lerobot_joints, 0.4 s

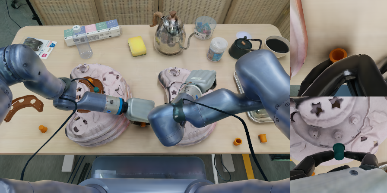R joints 74 -116 24 -88 12 116 -66, 376 -177 110, 4 -16 -99, 95 -31 9, 17, tips 3 100 108, -10 117 139, -19 80 94, -33 81 77, -49 81 65. L joints -72 -103 22 -56 106 57 -5, 297 21 10, -28 1 -96, -3 -100 0, 16, tips 12 97 108, 35 114 136, 34 77 90, 45 78 69, 61 79 61. Camera 4 4 700, 52 1 -86, 1 -100 -1
{"right_j1.pos": 73.8, "right_j2.pos": -116.0, "right_j3.pos": 24.1, "right_j4.pos": -88.4, "right_j5.pos": 12.0, "right_j6.pos": 116.5, "right_j7.pos": -65.8, "right_grip.pos": 17, "right_thumb_x.pos": 3.1, "right_thumb_y.pos": 100.1, "right_thumb_z.pos": 108.0, "right_index_x.pos": -10.1, "right_index_y.pos": 116.8, "right_index_z.pos": 139.1, "right_middle_x.pos": -19.3, "right_middle_y.pos": 80.2, "right_middle_z.pos": 93.7, "right_ring_x.pos": -33.3, "right_ring_y.pos": 81.2, "right_ring_z.pos": 77.0, "right_little_x.pos": -48.7, "right_little_y.pos": 80.8, "right_little_z.pos": 65.0, "left_j1.pos": -72.3, "left_j2.pos": -102.9, "left_j3.pos": 21.8, "left_j4.pos": -55.7, "left_j5.pos": 106.2, "left_j6.pos": 56.6, "left_j7.pos": -4.7, "left_grip.pos": 17, "left_thumb_x.pos": 11.7, "left_thumb_y.pos": 97.1, "left_thumb_z.pos": 107.7, "left_index_x.pos": 35.4, "left_index_y.pos": 113.7, "left_index_z.pos": 136.2, "left_middle_x.pos": 33.8, "left_middle_y.pos": 77.1, "left_middle_z.pos": 89.6, "left_ring_x.pos": 44.8, "left_ring_y.pos": 78.2, "left_ring_z.pos": 69.2, "left_little_x.pos": 61.0, "left_little_y.pos": 78.6, "left_little_z.pos": 60.6}

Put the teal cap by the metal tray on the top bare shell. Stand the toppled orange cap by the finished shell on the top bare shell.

{"right_j1.pos": 76.8, "right_j2.pos": -118.2, "right_j3.pos": 22.7, "right_j4.pos": -82.8, "right_j5.pos": 14.6, "right_j6.pos": 113.5, "right_j7.pos": -63.4, "right_grip.pos": 0, "right_thumb_x.pos": 3.1, "right_thumb_y.pos": 100.1, "right_thumb_z.pos": 108.1, "right_index_x.pos": -10.1, "right_index_y.pos": 116.7, "right_index_z.pos": 139.1, "right_middle_x.pos": -19.3, "right_middle_y.pos": 80.2, "right_middle_z.pos": 93.7, "right_ring_x.pos": -33.3, "right_ring_y.pos": 81.2, "right_ring_z.pos": 77.0, "right_little_x.pos": -48.6, "right_little_y.pos": 80.8, "right_little_z.pos": 65.0, "left_j1.pos": -72.3, "left_j2.pos": -102.9, "left_j3.pos": 21.8, "left_j4.pos": -55.7, "left_j5.pos": 106.2, "left_j6.pos": 56.7, "left_j7.pos": -4.6, "left_grip.pos": 0, "left_thumb_x.pos": 12.0, "left_thumb_y.pos": 96.8, "left_thumb_z.pos": 108.5, "left_index_x.pos": 35.4, "left_index_y.pos": 113.7, "left_index_z.pos": 136.2, "left_middle_x.pos": 33.8, "left_middle_y.pos": 77.1, "left_middle_z.pos": 89.6, "left_ring_x.pos": 44.7, "left_ring_y.pos": 78.3, "left_ring_z.pos": 69.2, "left_little_x.pos": 61.0, "left_little_y.pos": 78.6, "left_little_z.pos": 60.6}
